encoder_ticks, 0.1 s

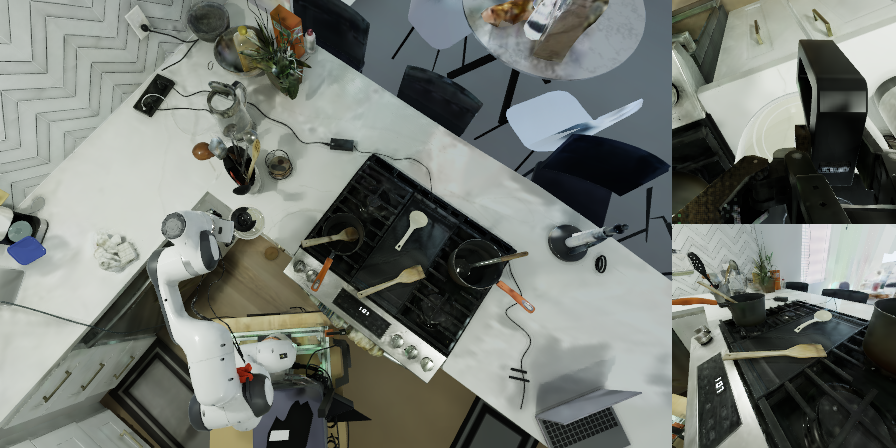R joints 5 -27 6 -117 -5 102 71, 453 70 327, 20 -10 -98, 86 50 12, 28. Camera 155 -284 1491, 24 -2 -97, -7 -100 0
2102,1739,2120,718,1987,3204,2859,28

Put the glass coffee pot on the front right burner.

2089,1693,2083,692,1991,3197,2816,0
